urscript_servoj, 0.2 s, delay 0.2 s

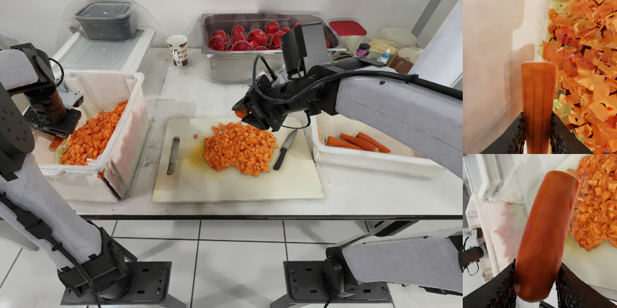R joints 20 76 60 -30 -27 59, 314 -31 203, 42 63 -65, -27 -59 -76, 34. L joints 27 104 77 -43 -15 33, 345 452 96, 18 37 -91, -3 -92 -38, 23. Camera -82 -2 562, 61 -1 -79, -1 -100 1
servoj([0.3578, 1.3309, 1.0405, -0.5215, -0.4730, 1.0234]) # right
rq_move(163) # right
servoj([0.4647, 1.8174, 1.3402, -0.7523, -0.2561, 0.5677]) # left
rq_move(192) # left

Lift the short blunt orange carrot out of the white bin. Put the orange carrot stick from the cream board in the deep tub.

servoj([0.3598, 1.3309, 1.0364, -0.5168, -0.4717, 1.0234]) # right
rq_move(255) # right
servoj([0.4646, 1.8169, 1.3460, -0.7559, -0.2398, 0.5739]) # left
rq_move(255) # left
